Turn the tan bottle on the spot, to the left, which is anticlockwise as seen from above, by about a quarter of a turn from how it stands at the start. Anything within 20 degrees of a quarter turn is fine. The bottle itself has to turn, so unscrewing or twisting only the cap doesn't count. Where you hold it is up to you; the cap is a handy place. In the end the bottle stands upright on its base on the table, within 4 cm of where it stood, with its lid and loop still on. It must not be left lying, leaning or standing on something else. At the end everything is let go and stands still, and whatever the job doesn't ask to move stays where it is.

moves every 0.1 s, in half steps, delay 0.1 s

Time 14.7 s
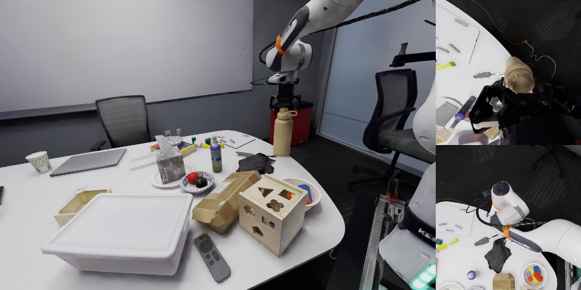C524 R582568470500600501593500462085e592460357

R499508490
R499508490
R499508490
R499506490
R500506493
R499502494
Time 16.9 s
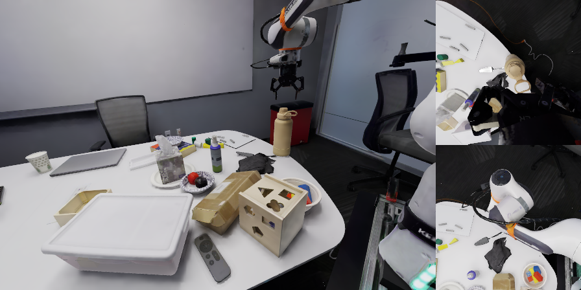C524 R582547468500600499593500462087e594456351

R499500504
R501502503
R501504503
R501504503
hold
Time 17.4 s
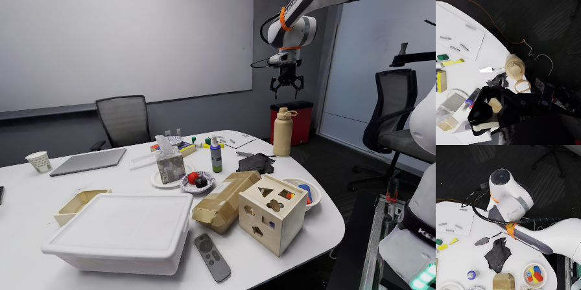C524 R582547468500600499593500462087e594456351

hold
hold
hold
hold
hold
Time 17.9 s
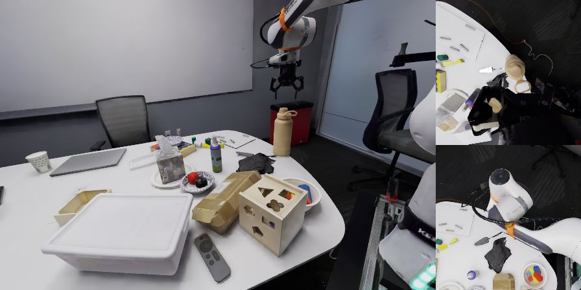C524 R582547469500600499593500462087e594456352

hold
hold
hold
hold
hold
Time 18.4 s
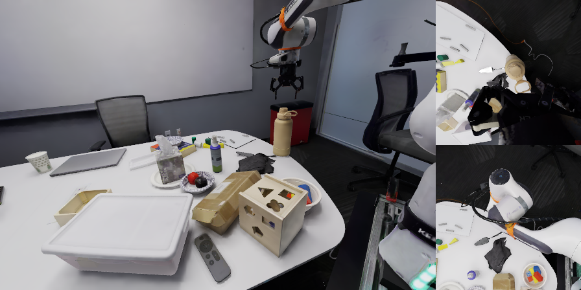C524 R582547469500600499593500462087e594456352

hold
hold
hold
hold
